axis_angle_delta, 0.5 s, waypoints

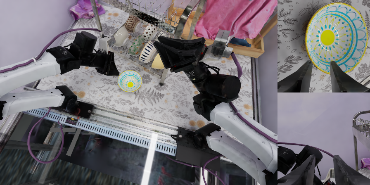R 169 -47 386, 30 76 58, 95 -27 -13, 25. L 196 140 111, 47 -58 -66, -38 -81 44, 23. Camera -135 -64 705, 39 11 -91, 26 -96 0

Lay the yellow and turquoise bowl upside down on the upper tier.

right position: 0.0 0.0 0.0; rotation: 0.71 -0.23 -0.67 0.7; gripper: 2.4
left position: 0.9 0.2 0.0; rotation: -0.02 -0.50 0.87 4.1; gripper: 2.4
